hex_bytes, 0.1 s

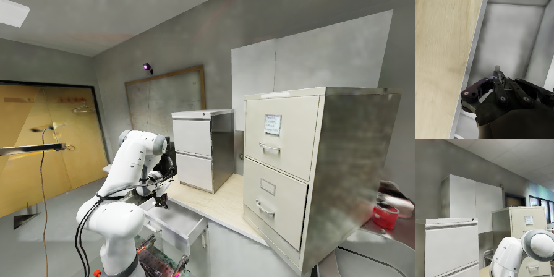R -359 757 979, 37 93 6, -35 20 -92, 10. Camera 734, -1 23 97, 100 5 0

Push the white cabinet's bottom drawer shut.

7CC81089E800800800FF0
